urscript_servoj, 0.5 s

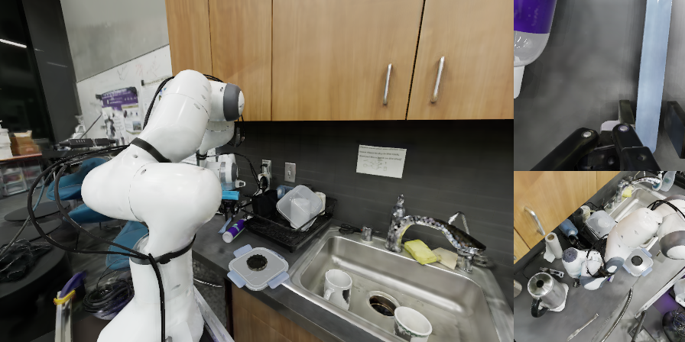R joints 35 41 8 -107 -10 147 12, 449 428 142, -2 -3 -100, -61 79 -1, 30. Camera -97 -399 638, 65 72 -24, 74 -67 -1
servoj([0.6179, 0.7219, 0.1419, -1.8746, -0.1803, 2.5571, 0.2168])
rq_move(170)

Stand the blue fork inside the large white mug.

servoj([0.6164, 0.7204, 0.1426, -1.8805, -0.1795, 2.5893, 0.2159])
rq_move(255)
